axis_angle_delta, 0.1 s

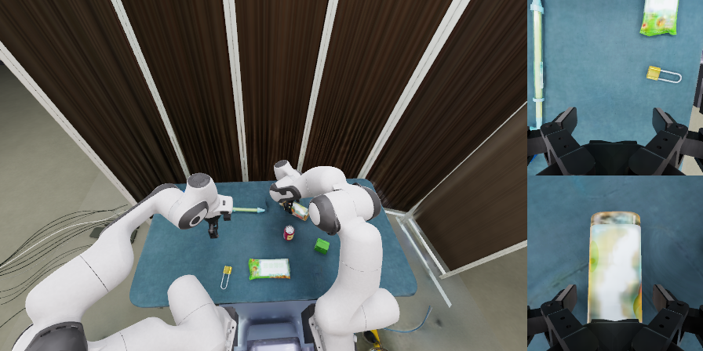R 554 -159 47, -20 -29 -94, -83 56 0, 85. L 334 232 272, 1 0 -100, -100 -4 -1, 85. Camera -87 46 1128, 63 -2 -77, -3 -100 0

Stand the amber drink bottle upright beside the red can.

right position: -0.1 -0.2 -0.8; rotation: -0.02 -0.86 -0.50 0.2
left position: 0.0 0.0 0.0; rotation: -0.27 -0.28 0.92 0.1; gripper: 8.5
